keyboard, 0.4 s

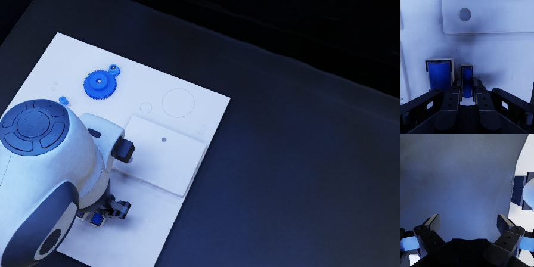R 269 489 39, -1 100 -3, -33 -3 -94, 85. L -167 746 185, 0 100 0, 91 0 -41, 14. Camera 787, 0 92 39, 100 0 0

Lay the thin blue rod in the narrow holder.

L> r2 x11
